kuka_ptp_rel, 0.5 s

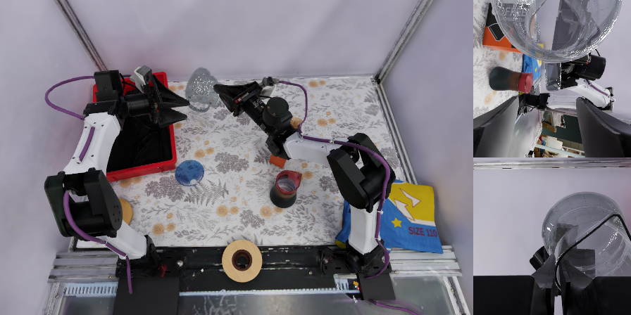R joints 36 115 71 56 -6 96, 436 81 304, 72 66 22, 11 21 -97, 6. L joints 7 95 78 -26 69 -45, 377 184 288, 38 -89 -26, 1 -28 96, 61. Camera -110 27 892, 48 1 -88, -1 -100 -2

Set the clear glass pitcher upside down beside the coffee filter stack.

R: PTP_REL {A1 -0.02, A2 -0.16, A3 -0.19, A4 0.01, A5 -0.02, A6 0.01}
R: GRIP(0.0)
L: PTP_REL {A1 -3.98, A2 -0.07, A3 -3.71, A4 10.51, A5 -3.25, A6 -7.31}
L: GRIP(60.2)
